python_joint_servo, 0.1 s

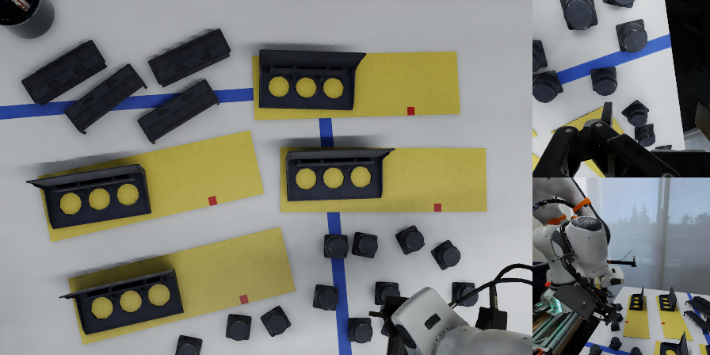R joints 11 -21 -54 -171 -14 143 -98, 227 -117 156, -8 28 -96, -94 31 17, 79. Camera 458 72 966, 5 -7 -100, -11 -99 6
arm.servo_j([0.187, -0.367, -0.939, -2.976, -0.236, 2.490, -1.712])
arm.gripper.move(0.079)

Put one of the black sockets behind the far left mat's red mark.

arm.servo_j([0.644, 0.108, -1.152, -2.952, 0.379, 2.727, -2.374])
arm.gripper.move(0.080)
